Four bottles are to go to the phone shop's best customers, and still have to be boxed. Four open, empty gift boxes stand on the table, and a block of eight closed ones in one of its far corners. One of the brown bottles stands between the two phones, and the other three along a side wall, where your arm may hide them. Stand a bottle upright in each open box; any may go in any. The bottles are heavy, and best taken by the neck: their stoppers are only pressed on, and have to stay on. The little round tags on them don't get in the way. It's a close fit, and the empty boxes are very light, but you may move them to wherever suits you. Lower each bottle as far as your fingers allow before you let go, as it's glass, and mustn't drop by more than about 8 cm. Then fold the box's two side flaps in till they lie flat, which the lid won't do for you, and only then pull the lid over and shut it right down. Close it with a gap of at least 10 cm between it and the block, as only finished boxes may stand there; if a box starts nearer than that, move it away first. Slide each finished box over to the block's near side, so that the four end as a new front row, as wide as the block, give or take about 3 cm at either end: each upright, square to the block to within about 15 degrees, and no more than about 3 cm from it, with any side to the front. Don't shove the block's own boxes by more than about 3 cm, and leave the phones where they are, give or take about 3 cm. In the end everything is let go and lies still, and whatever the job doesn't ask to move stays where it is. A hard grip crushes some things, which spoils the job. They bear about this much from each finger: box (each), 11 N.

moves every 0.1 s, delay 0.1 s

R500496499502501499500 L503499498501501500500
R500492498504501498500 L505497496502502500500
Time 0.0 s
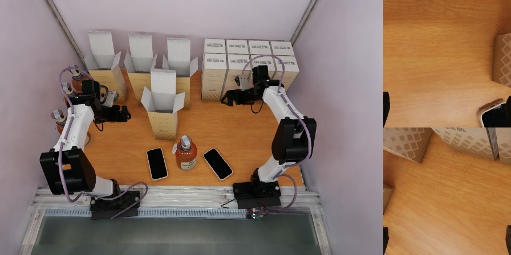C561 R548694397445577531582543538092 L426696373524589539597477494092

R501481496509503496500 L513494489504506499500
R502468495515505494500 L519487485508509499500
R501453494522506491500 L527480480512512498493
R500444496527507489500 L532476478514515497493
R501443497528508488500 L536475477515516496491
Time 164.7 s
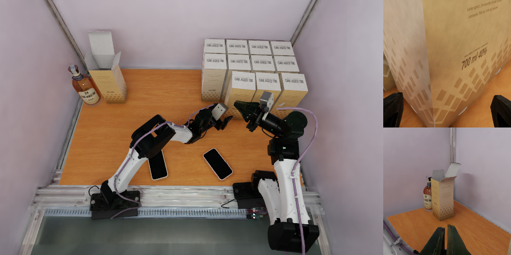C561 R542643357414491550550501587003 L548711395575520562564500423070

L447467492495495506500
L443490499494493507500
L439507506492491509500
L437512509492490509500
L438507508493490507500
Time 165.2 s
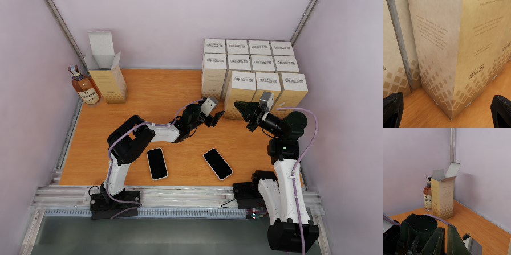C561 R542643357414491550550501587003 L534697392573521565567500426070

L439499507494490505500
L439496507494490504500
L440497506494490504500
L440500505493490505500
L440504503493491505500
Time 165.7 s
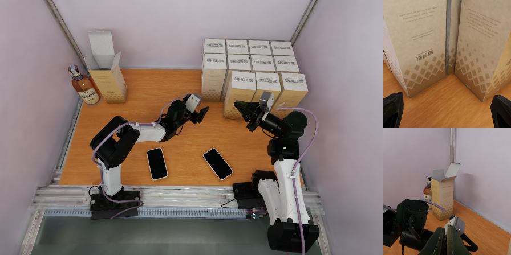C561 R542643357414491550550501587003 L516694395565524572575499433070

L440505502492491505500
L439506502492491505500
L440506501492491505500
L441507500492491505500
L442508499492491505500
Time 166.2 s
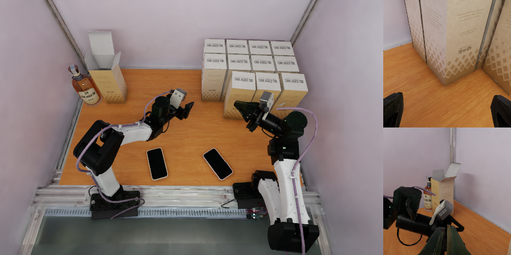C561 R542643357414491550550501587003 L498691398557526578581499442070

L442509498491492505500
L441510498491492505500
L441510497491492505500
L442511496491492505500
L444512494491492505500
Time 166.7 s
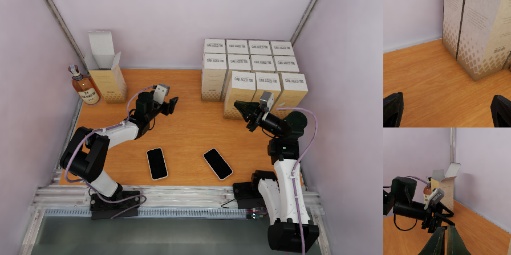C561 R542643357414491550550501587003 L479687401548528583587497451070

L445513494491493505500
L445513493491493505500
L445513493490493505500
L445513492490493505500
L446513492490493505500
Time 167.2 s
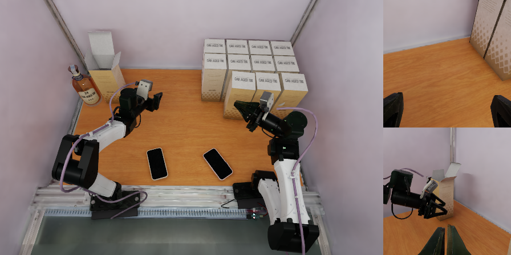C561 R542643357414491550550501587003 L461685403539530587592496460070

L447512492490493505500
L448510493491493505500
L449506493492494504500
L450501495493494503500
L450497496494494503500
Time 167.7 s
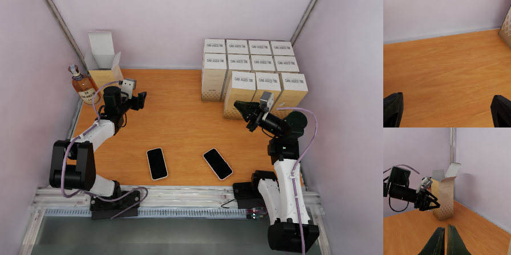C561 R542643357414491550550501587003 L442686404529536589595496471070

L451495495494494503500
L452496495494494503500
L452498494493494503500
L452499494493494502500
L452502494492494502500
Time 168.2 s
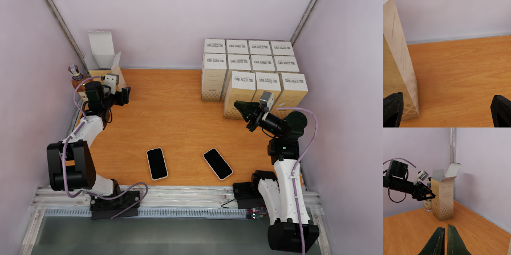C561 R542643357414491550550501587003 L424682406519537591598498480070

L452505494491494502500
L452509495490494501500
L452511494490493501500
L453511494490493500500
L453510494490493500500
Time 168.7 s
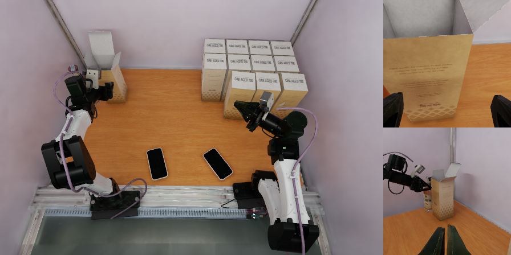C561 R542643357414491550550501587003 L406678408510539592599499490070

L453508494490494500500
L453507494491494500500
L453508493490493500500
L457509492491494499500
L462510491491494499500
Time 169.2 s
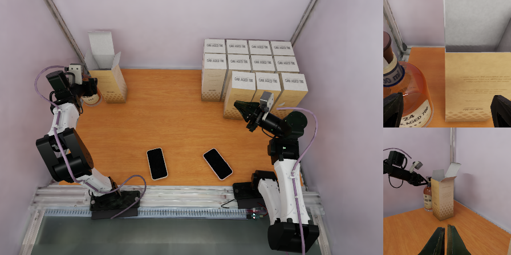C561 R542643357414491550550501587003 L388675410500541591600501500070

L468511490491495498500
L479512489491497498500
L482512489492498498500
L484512489492498498500
L482511489492498498500
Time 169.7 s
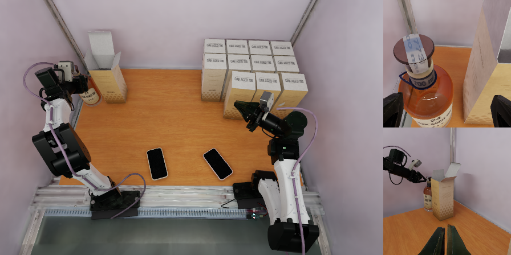C561 R542643357414491550550501587003 L378674411495543590600501505070

L483511489493498498500
L485511488493498498500
L488512488493498498500
L488511488493498498500
L487510489493498498500
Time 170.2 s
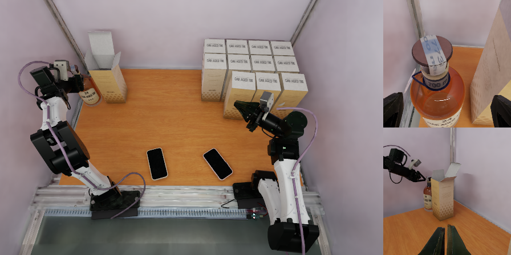C561 R542643357414491550550500587003 L374674411493544590600501507070

L487510488493498498500
L489511488493498498500
L493512487494499498500
L495513487494499498500
L495513487494499498500
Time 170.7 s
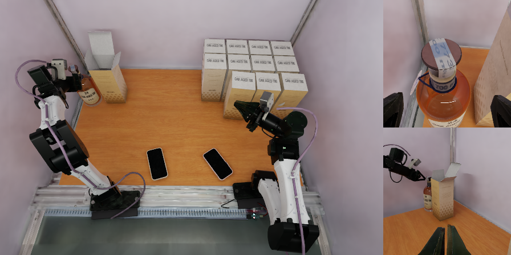C561 R542643357414491550550500587003 L372673411492544589600501508070

L495513487494499498500
L496512488494499498500
L499510491495500498500
L502507494496501498500
L503504497
L502501498
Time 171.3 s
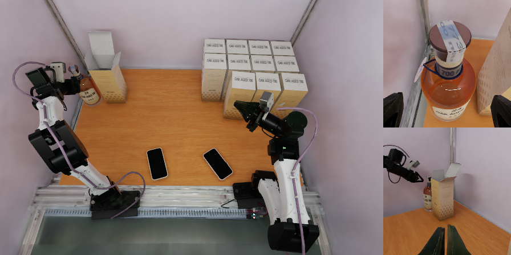C561 R542643357414491550550500587003 L370677408492549587600500509070

hold
L500497500
L499497501
L499497500
L499497500
L499497501
L500497501
L500497501
L500497501
L500497501
L500497501
L500497501
L500497501
L500497501
L500497501
L500499504
L500501507
L499506516
L499512525
L498520533
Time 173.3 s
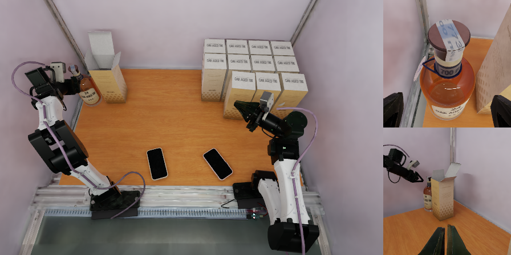C561 R542643357414491550550500587003 L370676409493549587600500508070

L499527536
L499523527
L497518524499497500500
L496513521500496500500
L495512522501496500500
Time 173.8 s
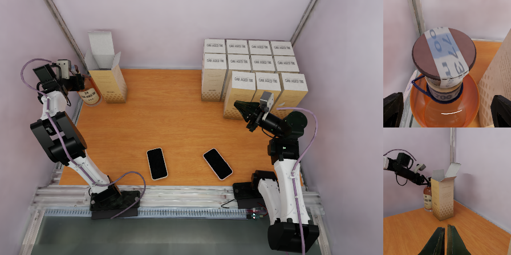C561 R542643357414491550550500587003 L370682419494550587600500506070

L497513518500497499500
L498515515499497499500
L497513513499497499500
L498512514
L499513514
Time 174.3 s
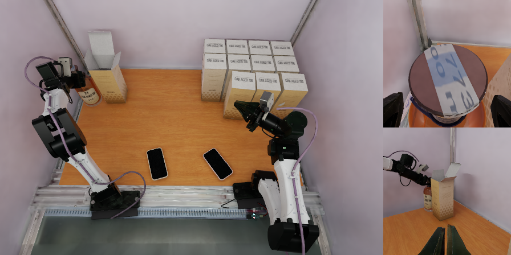C561 R542643357414491550550500587003 L369683423493548587600501507070

L499514512
L499514512498498499500
L498513511498498499500
L498512510
L500513507498498499500
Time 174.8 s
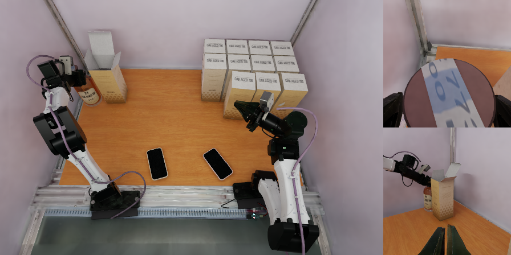C561 R542643357414491550550500587003 L368684427493548588600501507070

L501514505498498499500
L501513504498498499500
L500513504498498499500
L500514504498497499500
L500513503498498498500
L500509502
